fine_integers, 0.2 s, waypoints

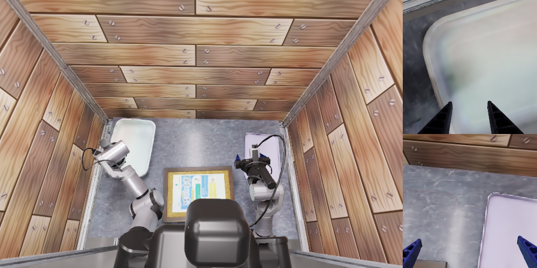R 439 -233 226, 81 9 -58, 14 -99 3, 103. L 406 436 147, 18 27 -95, 94 -32 9, 40. Camera 62 21 1270, 42 -1 -91, 1 -100 2
43921,-23251,22580,-27558,-2098,-14182,10340,40623,43563,14704,-24252,-17594,-4671,3977

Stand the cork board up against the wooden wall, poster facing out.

43921,-23251,22580,-27558,-2098,-14182,10340,43574,42064,17337,-25404,-15780,-6264,4033
